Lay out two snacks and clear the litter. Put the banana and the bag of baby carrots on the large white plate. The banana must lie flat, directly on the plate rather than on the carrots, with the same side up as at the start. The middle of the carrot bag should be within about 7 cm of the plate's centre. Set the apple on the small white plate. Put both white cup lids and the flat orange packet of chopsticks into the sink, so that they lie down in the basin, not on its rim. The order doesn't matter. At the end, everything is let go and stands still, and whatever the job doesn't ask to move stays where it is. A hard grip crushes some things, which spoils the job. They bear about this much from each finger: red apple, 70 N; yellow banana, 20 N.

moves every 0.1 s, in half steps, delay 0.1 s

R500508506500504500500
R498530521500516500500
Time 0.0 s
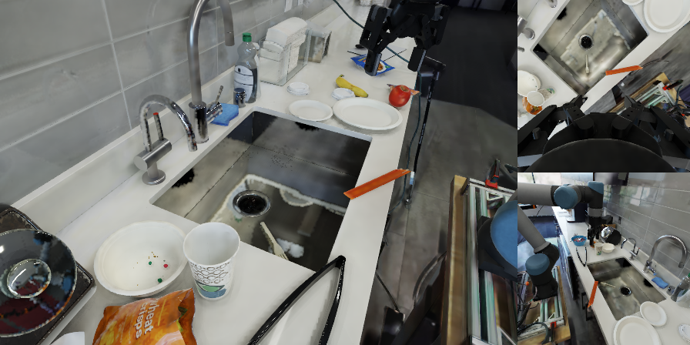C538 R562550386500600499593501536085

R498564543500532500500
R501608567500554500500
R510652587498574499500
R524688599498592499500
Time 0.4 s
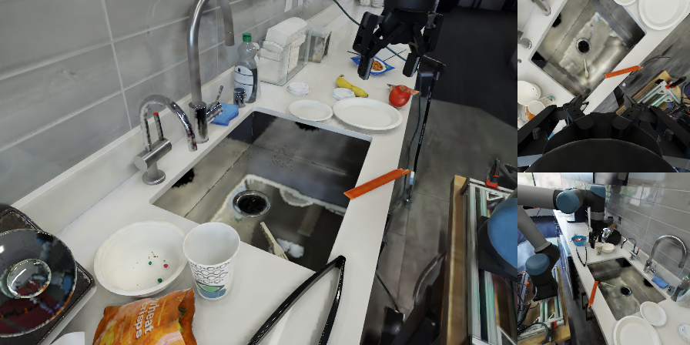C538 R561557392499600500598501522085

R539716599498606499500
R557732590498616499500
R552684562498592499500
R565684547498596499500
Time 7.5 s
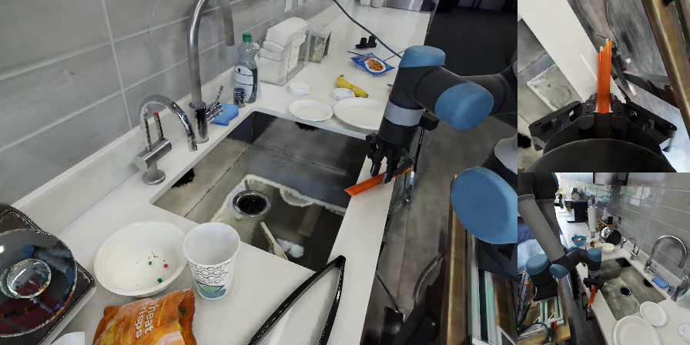C538 R585621408500600500554499416026

R501458498
R500476500
R500488500
R500494500
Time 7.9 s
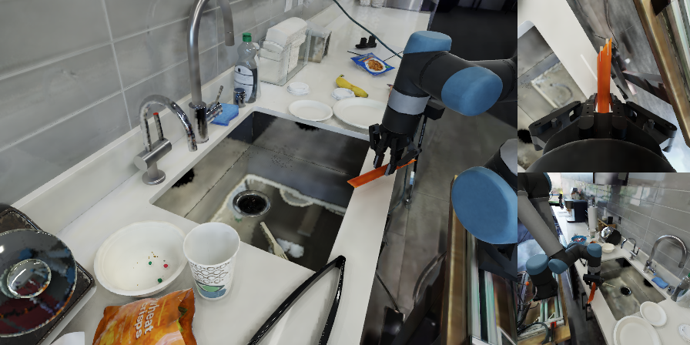C538 R585616407500600500554499416026

R500496500
hold
hold
hold
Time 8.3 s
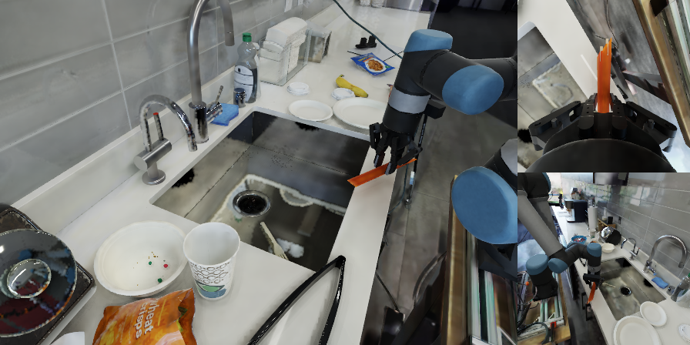C538 R585616407500600500554500416026

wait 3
R489500517500498500500
R458498559500490500500
R415504609500482500500
R372516651500474500500
R348534665500470500500
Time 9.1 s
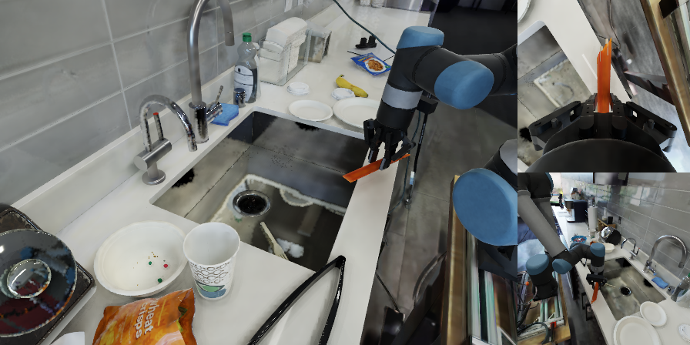C538 R579615416500600500558500418026

R357540641500472500500
R393536598500480500500
R431528560500486500500
R463518531500492500500
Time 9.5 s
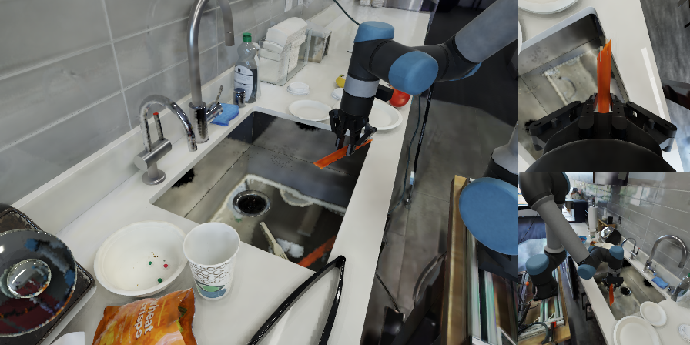C538 R564619432500600500566500425026

R481510516
R492506506
R496504502
hold
